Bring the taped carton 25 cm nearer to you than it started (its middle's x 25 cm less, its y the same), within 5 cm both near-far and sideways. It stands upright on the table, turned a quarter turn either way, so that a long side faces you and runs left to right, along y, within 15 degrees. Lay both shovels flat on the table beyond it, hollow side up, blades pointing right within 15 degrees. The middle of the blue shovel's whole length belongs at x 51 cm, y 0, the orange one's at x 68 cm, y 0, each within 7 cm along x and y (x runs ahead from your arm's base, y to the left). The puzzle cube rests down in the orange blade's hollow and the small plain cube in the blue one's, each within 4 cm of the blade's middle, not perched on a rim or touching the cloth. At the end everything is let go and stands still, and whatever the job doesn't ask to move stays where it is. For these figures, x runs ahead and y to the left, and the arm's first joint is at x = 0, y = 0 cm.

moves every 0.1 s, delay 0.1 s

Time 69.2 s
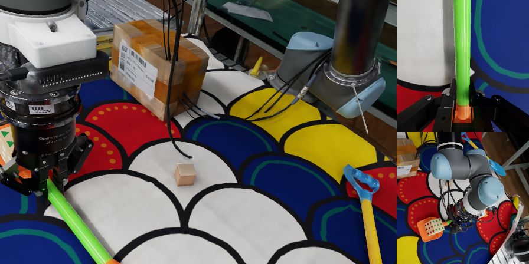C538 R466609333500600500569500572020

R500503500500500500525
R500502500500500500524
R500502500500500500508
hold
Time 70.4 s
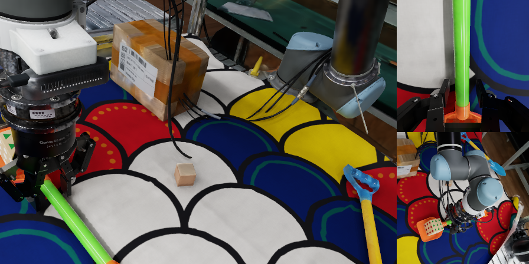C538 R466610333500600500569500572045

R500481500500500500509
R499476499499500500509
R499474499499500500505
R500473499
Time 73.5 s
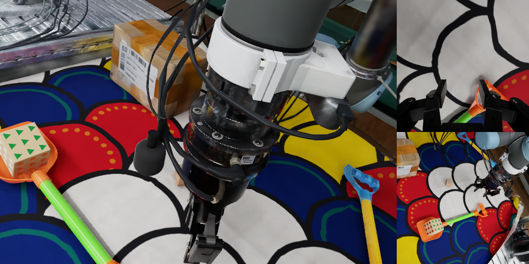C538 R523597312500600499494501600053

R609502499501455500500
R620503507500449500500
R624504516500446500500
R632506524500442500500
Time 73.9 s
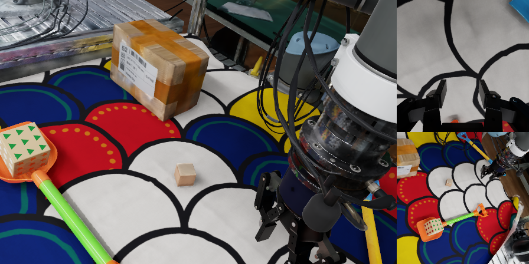C538 R552597312501600500454500589053

R604505522500454500500
R600506528500454500500
R590507531500457501500
R585507533500459501500
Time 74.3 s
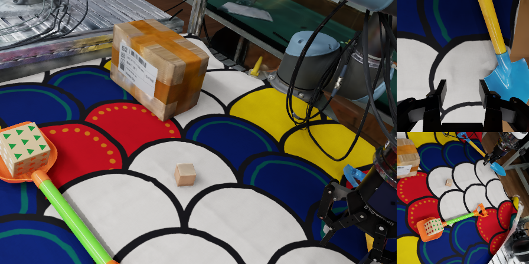C538 R580599317501600500421501562053

R574506532500463501500
R556505526500472500500
R536504518500481500500
R520502511500489500500
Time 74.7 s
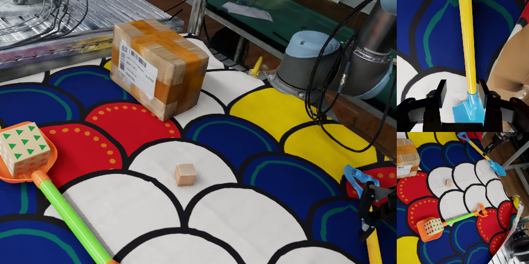C538 R598600324500600500406500535053

R511502506500494500500
R505501503
R503501501
hold
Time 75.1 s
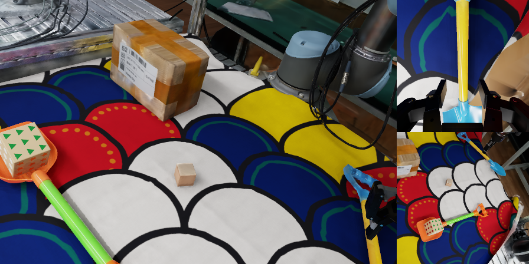C538 R602600326500600500404500529053

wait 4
R499506500
R499512500501502500500
R499518500
R498521499
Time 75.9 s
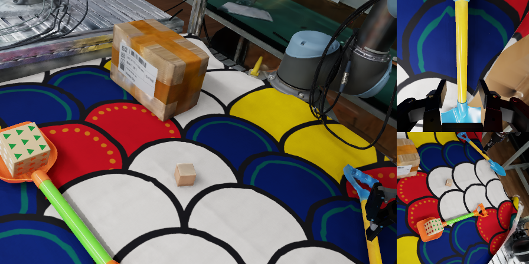C538 R602602326500600500404500528053

R498521499500502500500
R498520499
R498516499
R498515500
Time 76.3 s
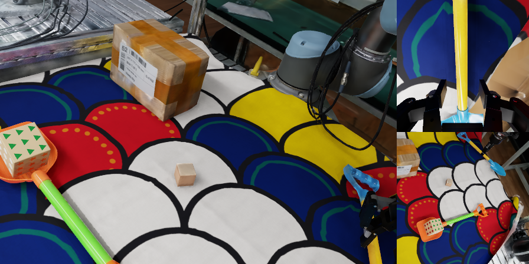C538 R602606326500600500404500529053

R499514500
R499511500
R499507500500501500460
R499504500500501500460
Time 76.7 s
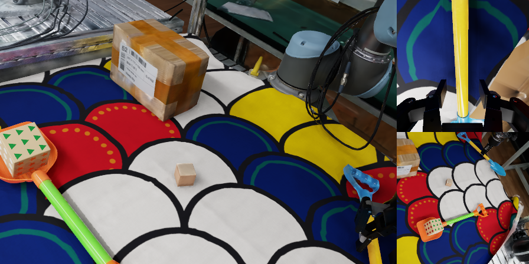C538 R602610326500600500405500530053

R499502500500501500460
hold
R499501500500501500460
R499500500500501500470
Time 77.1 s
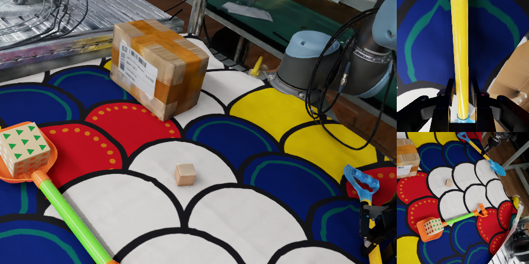C538 R602610326500600500405500530025

R499500500500500500481
R499500500500500500482
R500500500500500500482
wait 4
R500494500
R500488500
R500482500
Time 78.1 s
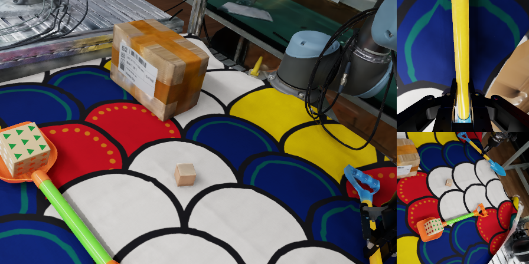C538 R602610326500600500405500531019

R500477499
R500474499
R500479499
R500485499
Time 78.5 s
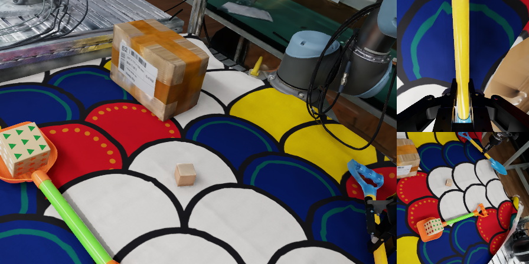C538 R602606326500600500405500531019

R500490499
R500494499
R500496499
R500497498
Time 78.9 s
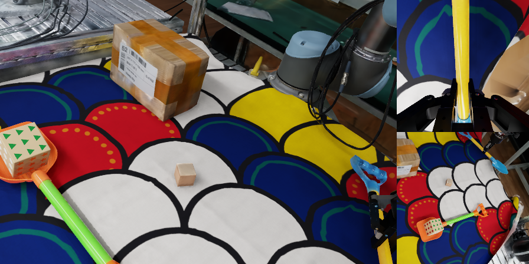C538 R602604326500600500405500531019

R500498498
R500498499
hold
hold
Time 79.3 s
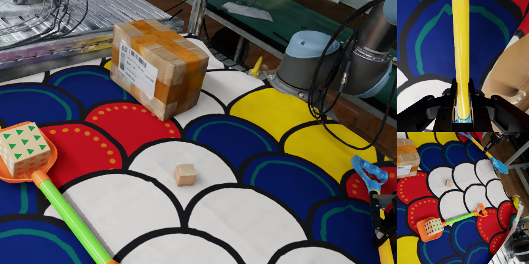C538 R602603326500600500405500531019

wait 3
R497500499501502500490
R487499497500507500490
R472496494500515500490
R453493491500526500490
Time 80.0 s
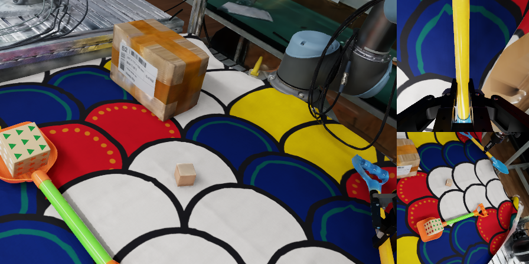C538 R601602326500600500405500532019

R433489489500536500490
R415486489500546500490
R398483492500555500490
R384480497500562500490
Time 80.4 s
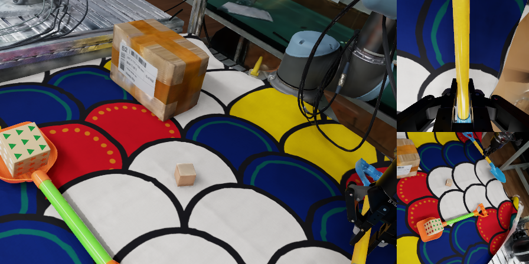C538 R586600323500600500418500557019

R373478505500567500490
R400483507500553499490
R395482514500555499490
R391482522500558499490
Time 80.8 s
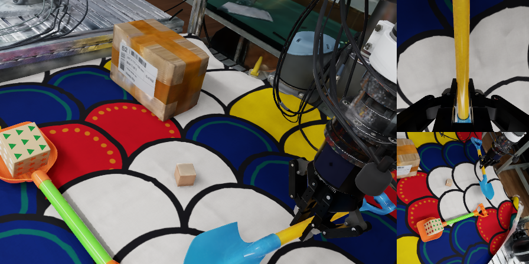C538 R559595323500600500456500590019

R381480531500563500490
R405484527500551500490
R403483534500552500490
R405483540500552500490
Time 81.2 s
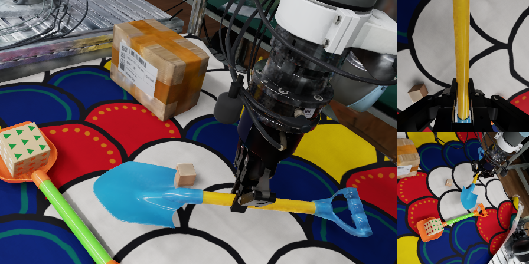C538 R533591328500600500501500600019

R403482546500554499490
R407483550500553499490
R417484549500549499490
R432487544500541499490
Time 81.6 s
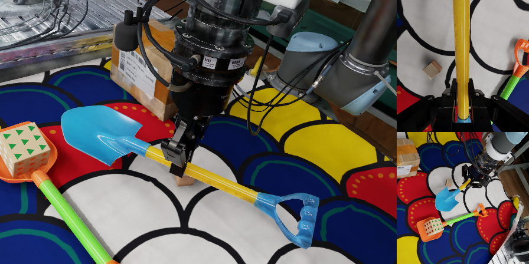C538 R510586338500600500543500590019

R450491534500530500490
R468495522500520500490
R482497513500511500490
R491499507500506500490
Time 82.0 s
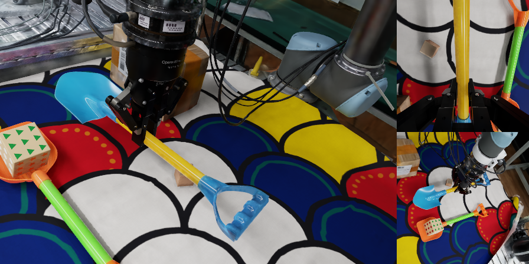C538 R497584347500600500566500575019

R495500503
R497501502
R498501501
hold
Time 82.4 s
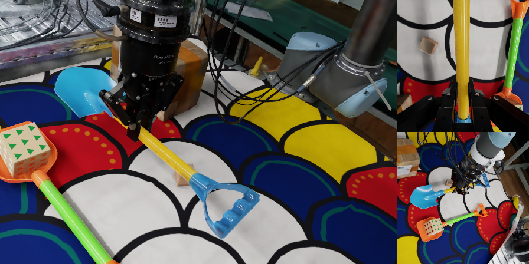C538 R495583348500600499569500572019

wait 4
R501506499
R501511499
R501517500
R502522500
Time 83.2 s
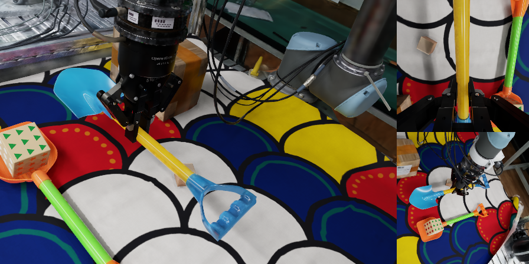C538 R495584348500600499569501572019

R502524500
R502523500
R502523500
R502524500
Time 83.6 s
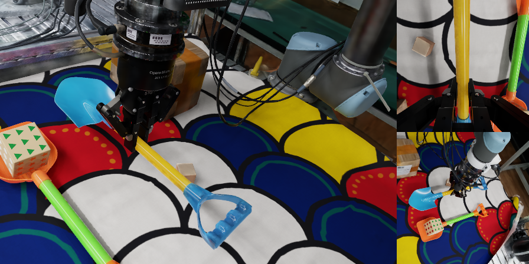C538 R495589348500600499569501572019

R502525500
R502525500
R502526500
R502523501
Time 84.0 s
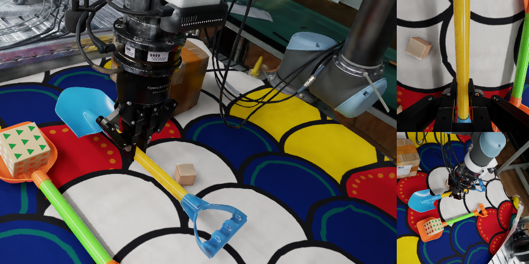C538 R495595348500600499569501572019

R502523501
R502524501
R501524501
R501525500
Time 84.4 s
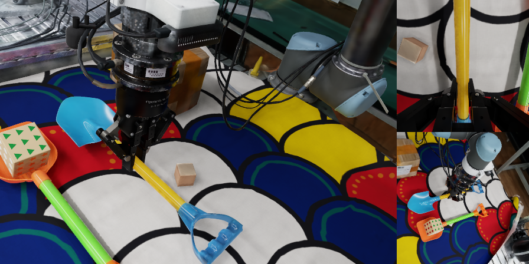C538 R495600348500600499569501572019

R501525500
R501523500
R502521501
R502519501
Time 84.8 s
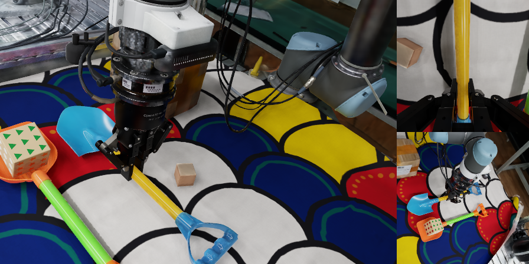C538 R495606348500600499569501572019

R502514501501500499526
R502510501501500499526
R502506501501500499526
R502505501501500500526
